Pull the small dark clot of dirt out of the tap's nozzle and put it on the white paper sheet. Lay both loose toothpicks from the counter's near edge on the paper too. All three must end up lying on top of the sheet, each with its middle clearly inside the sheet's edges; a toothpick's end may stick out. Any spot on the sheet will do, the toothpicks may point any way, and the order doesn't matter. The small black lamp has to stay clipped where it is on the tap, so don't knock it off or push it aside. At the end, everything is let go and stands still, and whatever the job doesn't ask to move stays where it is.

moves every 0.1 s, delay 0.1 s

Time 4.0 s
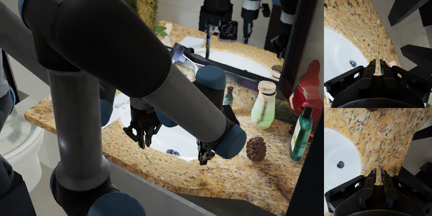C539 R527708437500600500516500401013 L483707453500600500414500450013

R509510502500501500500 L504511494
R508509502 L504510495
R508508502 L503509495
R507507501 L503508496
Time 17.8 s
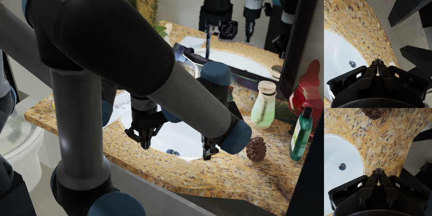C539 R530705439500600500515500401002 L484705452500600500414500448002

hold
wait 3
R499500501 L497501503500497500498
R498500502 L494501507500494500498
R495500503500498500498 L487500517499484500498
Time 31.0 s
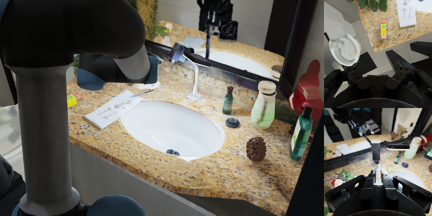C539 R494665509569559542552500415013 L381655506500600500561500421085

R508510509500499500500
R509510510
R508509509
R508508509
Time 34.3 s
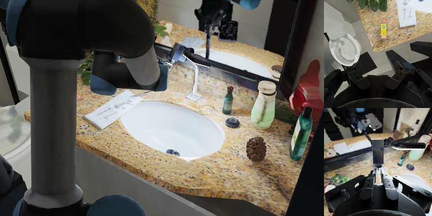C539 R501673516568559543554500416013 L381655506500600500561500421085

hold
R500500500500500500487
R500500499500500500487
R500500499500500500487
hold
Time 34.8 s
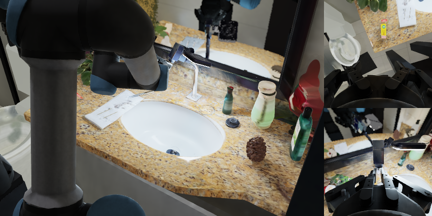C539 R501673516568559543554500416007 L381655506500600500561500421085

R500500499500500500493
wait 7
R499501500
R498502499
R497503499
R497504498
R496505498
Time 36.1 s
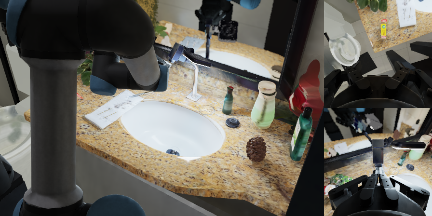C539 R501673516568559543554500416002 L381655506500600500561500421085

R496505498
R496505498
R496505498
R496505498
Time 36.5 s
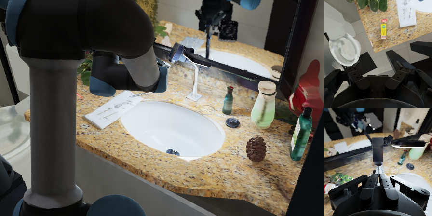C539 R500674515568559544554500416002 L381655506500600500561500421085

R496505498
R496505499
R496506499
R496506499
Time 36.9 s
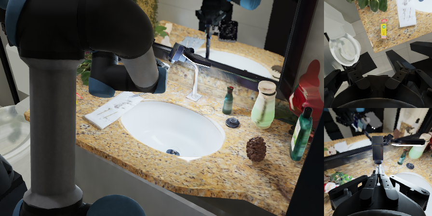C539 R500674515568559544554500416002 L381655506500600500561500421085

R496506499
R496506498
R497505498
R497505499
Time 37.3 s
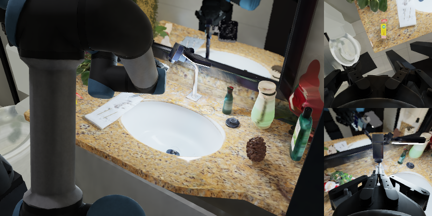C539 R499675514568559544554500416002 L381655506500600500561500421085

R498504499
R498503500
R498503500
R498503500
R499503500
R499502500
hold
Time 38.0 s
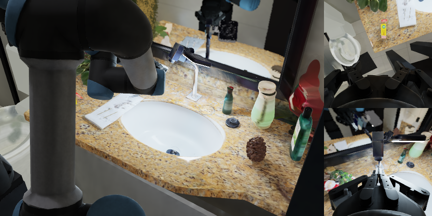C539 R498676514568559543554500416002 L381655506500600500561500421085

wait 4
R495503501498500503499
R489507501496499505499
R473517503490498513499
R459524504486496520499
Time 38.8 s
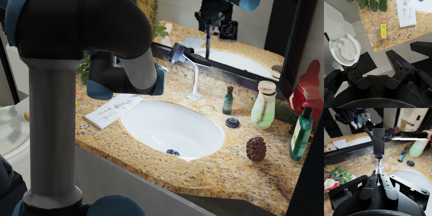C539 R497678514567562542554499416002 L381655506500600500561500421085

R444533505480495527499
R433539505477494533499
R425543505474494536499
R421544505473493538499
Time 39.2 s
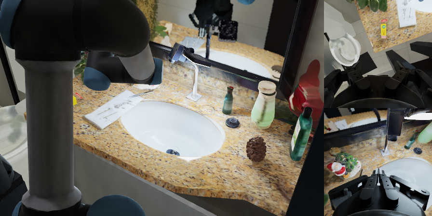C539 R484688516548581532558498419002 L381655506500600500561500421085

R420544504472493539499
R421545504471493539499
R430548504477495531499
R439550504483496524499
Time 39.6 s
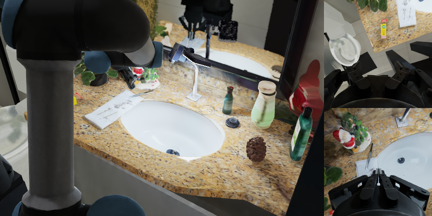C539 R465699517518597513564499423002 L381655506500600500561500421085

R455545503489498515499
R468540502494499508499
R481529502497500504499
R489520501
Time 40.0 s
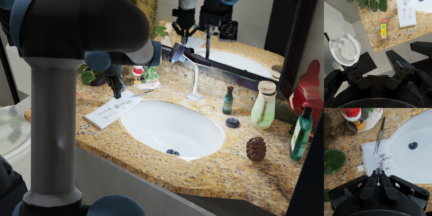C539 R455710517506600505565500424002 L381655506500600500561500421085

R494512501
R497506501
R498503501
R499501501
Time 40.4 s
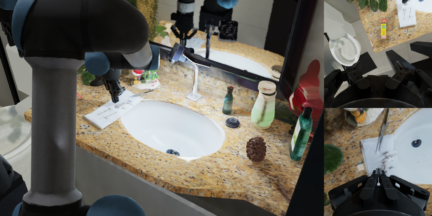C539 R453712518506600504565500424002 L381655506500600500561500421085

hold
hold
hold
hold
R500499500500500500514
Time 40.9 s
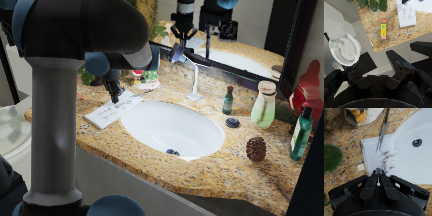C539 R453713518505600504565500424002 L381655506500600500561500421085

R500500500500500500512
R500500500500500500512
R500500500500500500512
R500500500500500500506
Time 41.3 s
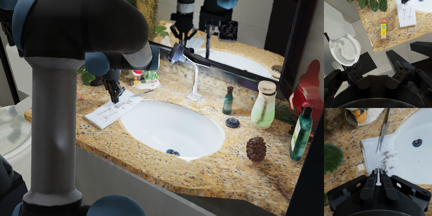C539 R453713518505600505565500424015 L381655506500600500561500421085

hold
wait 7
R500494499
R500489497
R499473492
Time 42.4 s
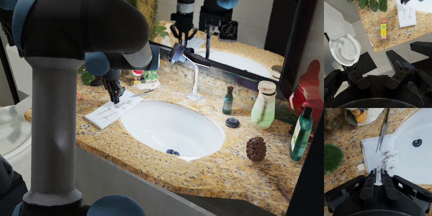C539 R453712518505600504565500424013 L381655506500600500561500421085

R499458486
R498446474500500500532
R498438463500500500532
R497438457500500500540
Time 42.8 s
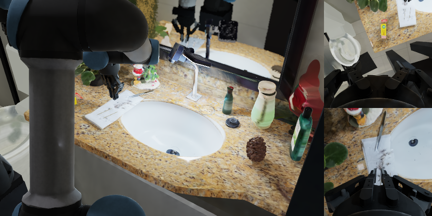C539 R453703514505600504565500424013 L381655506500600500561500421085

R497440453500500500540
R497448457500500500540
R498455461500500500540
R498465469500500500538
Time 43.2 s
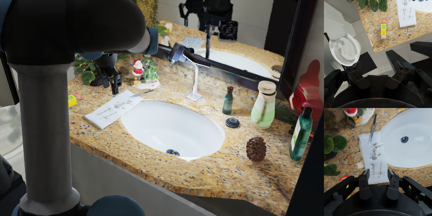C539 R452689504505600504565500424053 L381655506500600500561500421085

R499474476500500500532
R499483484500500500529
R499489490500500500519
R500494494500500500506
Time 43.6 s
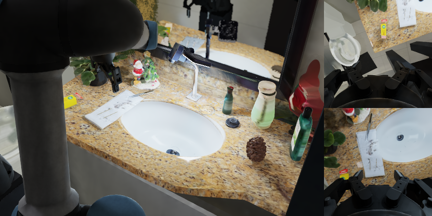C539 R452683499505600504565500424085 L381655506500600500561500421085

R500496497
R500498498
R500498498
hold
hold
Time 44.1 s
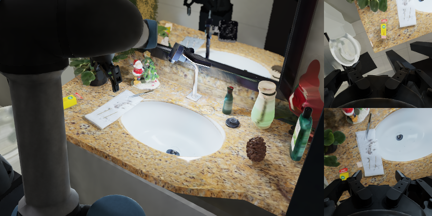C539 R452683498505600504565500424085 L381655506500600500561500421085

hold
hold
hold
hold
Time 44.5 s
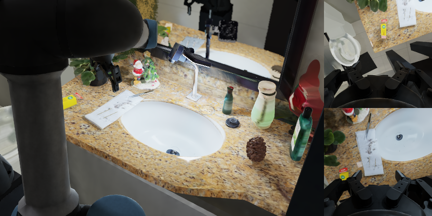C539 R452682497505600504565500424085 L381655506500600500561500421085

hold
hold
hold
hold
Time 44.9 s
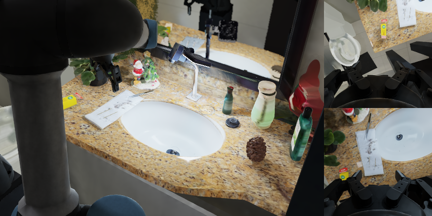C539 R452682497505600504565500424085 L381655506500600500561500421085

hold
hold
hold
hold
